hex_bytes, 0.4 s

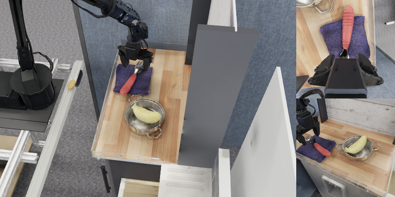R -33 667 658, 3 100 1, -95 2 32, 53. Camera 711, 0 78 62, 100 0 0

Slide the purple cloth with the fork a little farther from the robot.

8007E78D7800800800098
